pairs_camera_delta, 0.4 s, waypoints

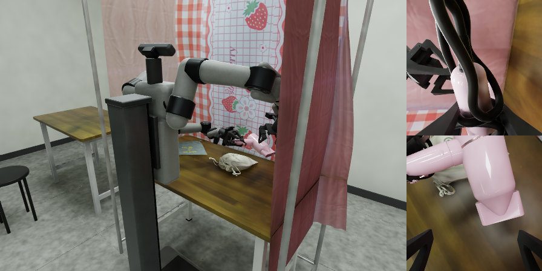R 314 30 1183, -27 66 70, 95 7 30, 90. L 192 36 1241, 71 39 -58, -16 90 41, 31. Camera 651, 0 -94 -34

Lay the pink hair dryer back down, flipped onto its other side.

R: position x=+4 y=-4 z=+2 rotation rx=-1.3 ry=-2.6 rz=-2.4 grip=+1 | L: position x=+0 y=+7 z=-6 rotation rx=+3.0 ry=+1.2 rz=+1.2 grip=-31
